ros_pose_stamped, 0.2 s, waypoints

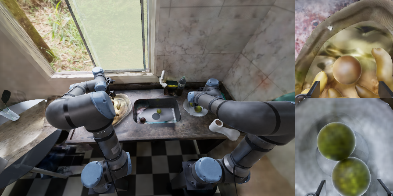R 495 -463 184, 0 -1 -100, 0 -100 1, 79. L 597 350 236, 0 0 -100, -26 -97 0, 88. Camera -100 15 1060, 64 -2 -77, -3 -100 -1
right_pose: {position: {x: 0.4953, y: -0.4632, z: 0.1843}, orientation: {x: 1.000, y: -0.001, z: -0.001, w: 0.003}}
right_gripper: {position: 0.0787}
left_pose: {position: {x: 0.5967, y: 0.3497, z: 0.2364}, orientation: {x: -0.992, y: 0.129, z: 0.000, w: 0.000}}
left_gripper: {position: 0.0876}

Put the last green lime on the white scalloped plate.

right_pose: {position: {x: 0.4954, y: -0.4632, z: 0.1898}, orientation: {x: 1.000, y: -0.001, z: 0.000, w: 0.003}}
right_gripper: {position: 0.0784}
